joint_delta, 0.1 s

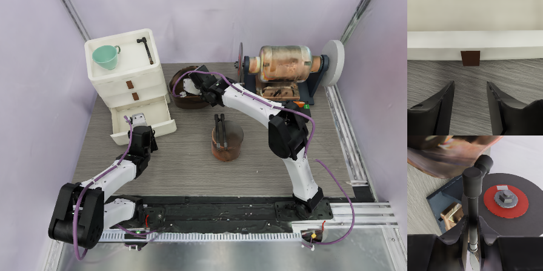R joints 42 125 110 -35 36 -56, 478 -38 167, 78 -9 -62, 62 -5 78, 11. L joints -15 66 20 7 -24 -16, 295 283 53, 80 19 -57, 22 -98 -1, 37. Camera -175 30 909, 49 2 -87, -4 -100 -4

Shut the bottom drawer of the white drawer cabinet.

R500503502493496501489 L500500501500500500501
